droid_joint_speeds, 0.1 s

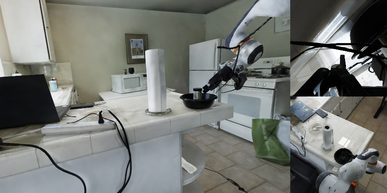R joints 9 13 -45 -127 77 114 -92, 564 -166 387, 58 60 -56, -32 79 52, 46. Camera 243 692 539, 65 -73 -19, -75 -66 -7

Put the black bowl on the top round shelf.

[0.02, 0.05, 0.02, 0.01, 0.05, 0.01, -0.02, 0.48]
